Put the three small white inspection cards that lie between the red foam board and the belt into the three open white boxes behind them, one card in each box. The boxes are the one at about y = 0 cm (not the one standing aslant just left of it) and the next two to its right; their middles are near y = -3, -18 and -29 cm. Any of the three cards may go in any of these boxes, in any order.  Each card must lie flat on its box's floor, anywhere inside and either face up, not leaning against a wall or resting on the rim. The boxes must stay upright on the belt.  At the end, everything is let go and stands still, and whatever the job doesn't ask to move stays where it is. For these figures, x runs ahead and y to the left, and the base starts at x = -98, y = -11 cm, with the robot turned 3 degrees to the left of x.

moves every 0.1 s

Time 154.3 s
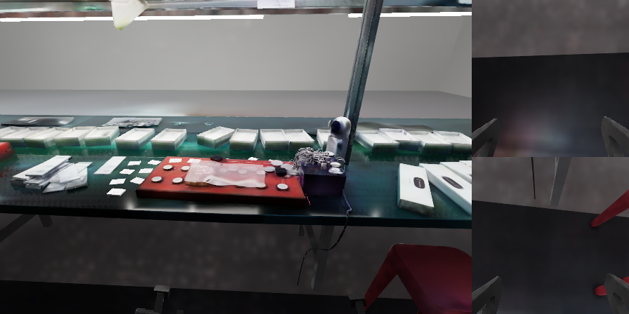C525 R590696366509565576599487500089e579661216 L443692371492561578599514500090e451661219 E500524

R501498490 L503491489497501499500 B500500498
R502496480500500501500 L505483476494501498500
R502497479 L505482478496501499500
R504500476498499501500 L504486475495501498500
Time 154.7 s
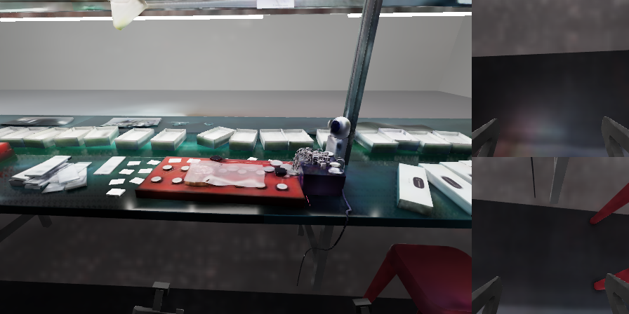C525 R590694360507565576599489500089e579661210 L445684365493565576599513498090e450661216 E500524

R503497475 L504486472493501498500
R503496480 L503486479495501498500
R505498478499500500500 L502483481495500498500
R504496474498500501500 L502481476493500497500
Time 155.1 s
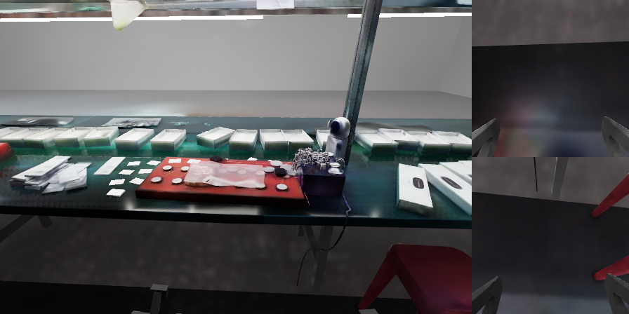C525 R591695352506566575600490501089e580660203 L447679358497569572600509497090e445660212 E500524

R504491469 L497473472491500499500e372454502
R505490469498500501500 L493467471490500500500e367450511
R503492470 L492461467488499499500e369444515
R504492470498499501500 L492456464487498498500e377442517
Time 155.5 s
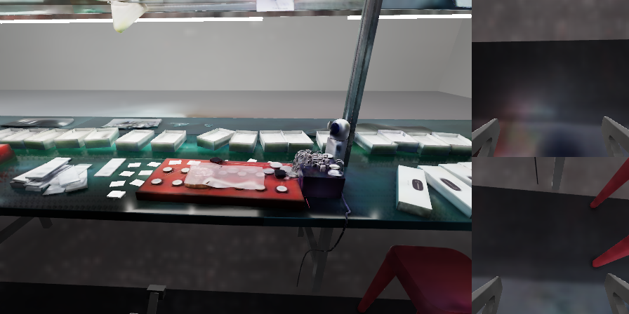C525 R592692341504567574600492501089e581658192 L447674355497571571600506497090e425654212 E500524

R504491470498499501500 L490452460486497497500e388441517
R505491471497500501500 L487449458485495497500e400443516
R504491471 L485446458485494497500e415447515
R502490472498500501500 L485445460486493497500e443453505
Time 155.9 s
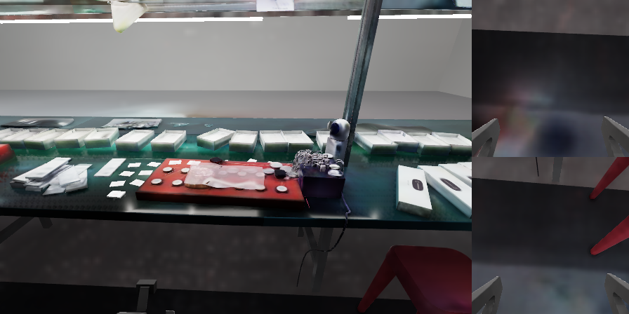C525 R594689330503569572600494501089e582654183 L445664348497576565600502502090e406646215 E500524

R502490471497500501500 L484446465489494497500e463454497
R502491481 L491460475491495498500e484460494
R502488482497500501500e505462485 L490468485496497499500
R501490488e505464492 L496486492495497500500
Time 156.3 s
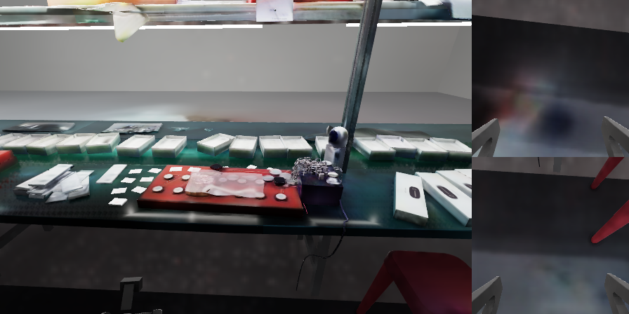C525 R595696322502572569600497501089e582652176 L441658341495581559600501508090e399641214 E500524

R503486483498500500500 L496483493497497498500
R504490487 L496485497496496500500
R502488481497500500500 L496480495498497498500
R502491487 L496484496496496500500
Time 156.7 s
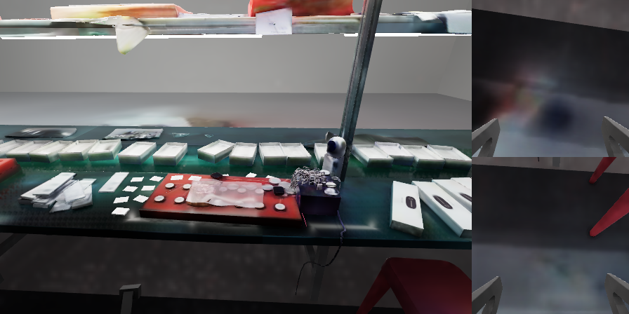C525 R596704316502574567600497501089e583651173 L439663340494582557599500511090e402643212 E500524

R502486484497500500500 L495481495498497499500
R501490488 L496484497496496500500
R501487482497501501500 L494480496497497498500
R501490488 L496484497496496499500
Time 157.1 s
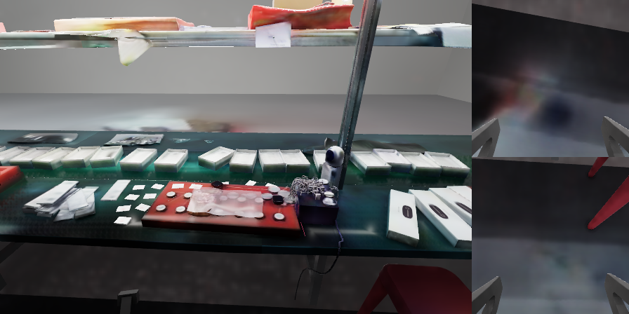C525 R597711311502576565600497500089e583650170 L437667339492583555599500515090e405645211 E500524

R500487483497500501500e503462492 L493479496498497499500
R501490488e504465496 L496484497496497500500
R502486483497500500500 L495480495497498499500
R502490488 L496484497496497500500
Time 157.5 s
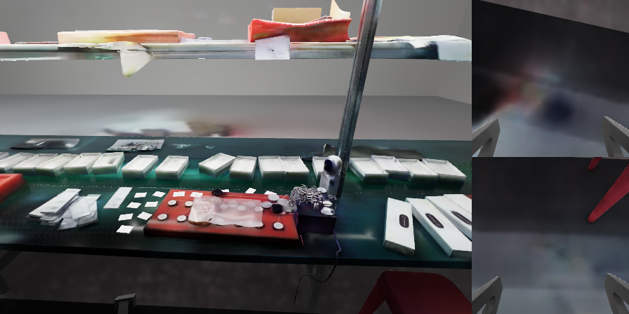C525 R598718306501578562600499500089e583648168 L435672339490585552598500518090e407646210 E500524

R502487484496500500500 L494479497496496500500
R502485480495501501500 L490474497499496498500
R501485486 L494479497496496499500
R500486485497500501500 L492479496498497499500
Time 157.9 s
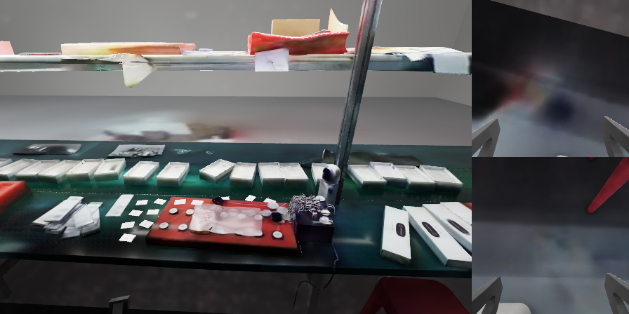C525 R598725300501581558600500499089e583647166 L431674339488585551598500522090e409647209 E500524

R501490490 L496485496496497499500
R500486487497500500500 L494480496496496499500
R501485483496500500500 L490475497498497498500
R501486489 L492480497496497500500
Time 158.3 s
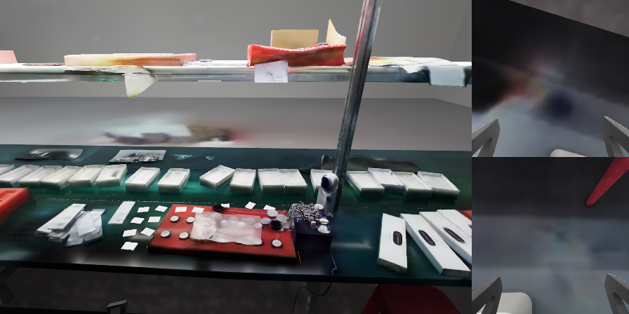C525 R599732295501583555600500499089e583647165 L429678338488587548597499525090e411648208 E500524

R500487488497500500500 L492479497495496500500
R500486486496500500500 L489477497498497499500
R499486491 L495481497496497499500
R499486490498500500500 L493479497496496499500
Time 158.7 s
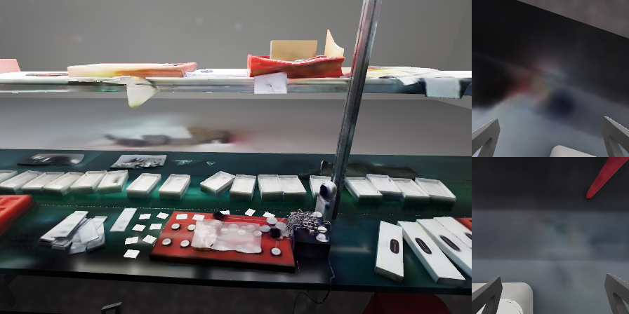C525 R599739290500586552600501498089e583647165 L426681338486588546596500529090e411648208 E500524

R499486487496500500500 L489478496498496498500
R499487492 L494483496496497499500
R499486492498499499500 L492481496495497500500
R499486489497499499500 L490479496495496499500
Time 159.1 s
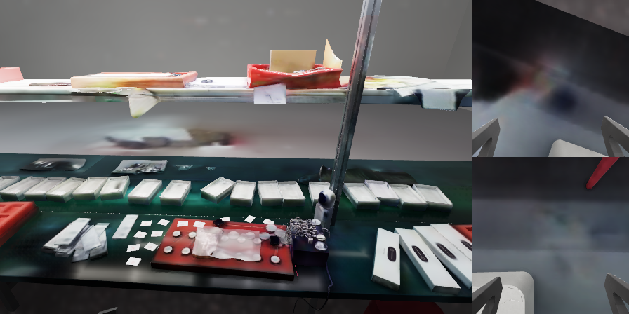C525 R599747285500588548600501498089e582647165 L422686337485589543595501532090e413649208 E500524

R500482488497500500500 L488475496498496498500
R500486493 L493481497496496499500
R499488492497500500500 L494483496496496499500
R499485491496499499500 L492481496495496499500
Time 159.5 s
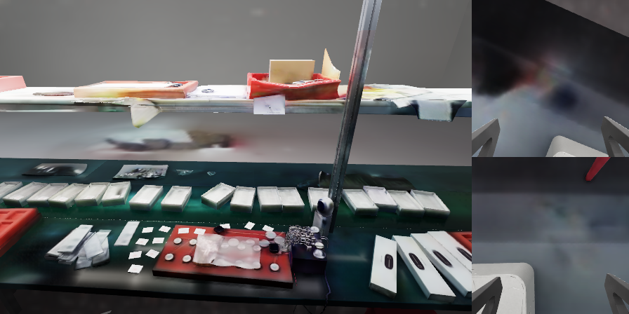C525 R599754281500590544600501498089e582647166 L419690336484590540593500536090e414650208 E500524

R498481492497499499500 L490476496495496498500
R499482491497500500500 L487475496497497498500
R500487494 L489482497496497500500
R500487495498500499500 L490483497496497500500
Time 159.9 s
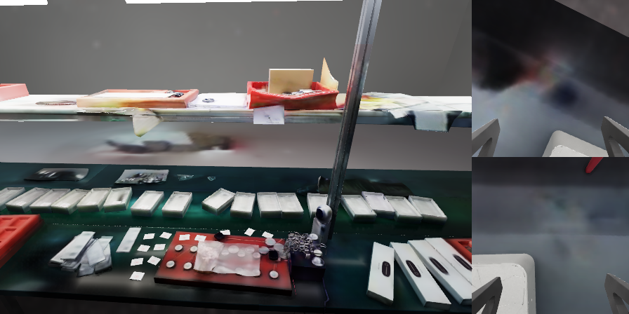C525 R599760277500592540600501498089e582648167 L414693335484592537592501539090e414650208 E500524

R499484495498499499500 L490481496496496499500
R498482493497499500500 L489477497496496498500
R499482492497500500500 L488477497496496498500
R500483493496500499500 L486477497496496498500
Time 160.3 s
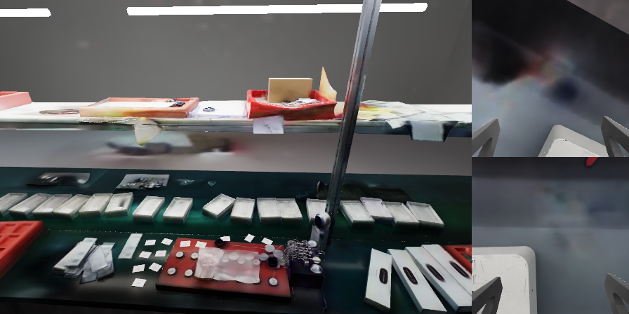C525 R599766273500593536600501498089e582649169 L411697335484593533590500543090e414650209 E500524

R499483494497499499500 L486477497496496498500
R498487499 L491484497497497499500
R500488499498500500500 L492485498497498500500
R501488499 L492486498497498499500e499478502
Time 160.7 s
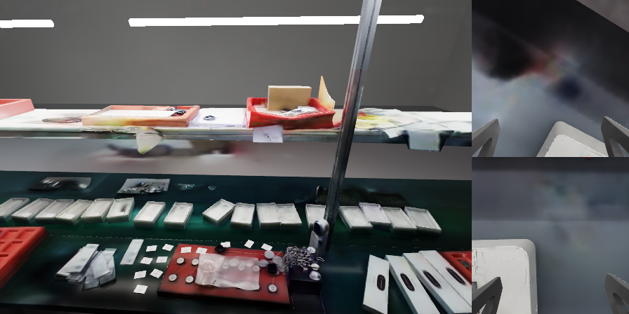C525 R599773271500594533600501498089e582651172 L406701334483594529589501546090e414650210 E500524

R500487501499499499500e503482506 L493486498498498498500e493476502
R498490501e503488503 L495490498
R499490500498499500500 L490488498499498499500
R503488499497500500500 L487487497498498498500
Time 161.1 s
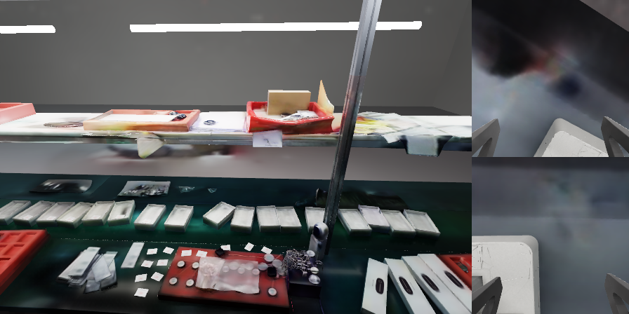C525 R596775270499595530600502499089e582651173 L404702334485595528588500547090e412649211 E500524

R504491500e501485507 L492492497498498499500e490477502
R503493501e501488506 L496495498e491480502
R501494503 L498495499
R501496503 L499497499
